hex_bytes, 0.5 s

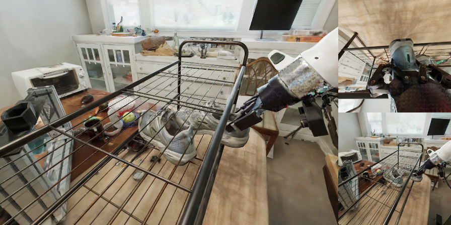R 182 260 371, -51 80 33, -54 0 -84, 70. Camera 483, 0 52 86, 100 1 0

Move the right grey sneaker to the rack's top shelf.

8158037EA8407F883DA47
